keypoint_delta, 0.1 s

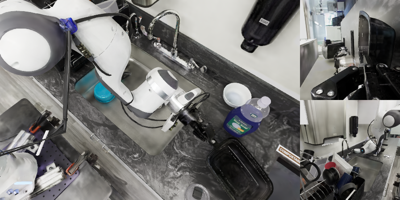R 228 666 169, 63 17 -76, -9 99 14, 3. Camera 781, 0 89 46, 100 0 0

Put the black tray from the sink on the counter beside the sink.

R503522506504510505504501504
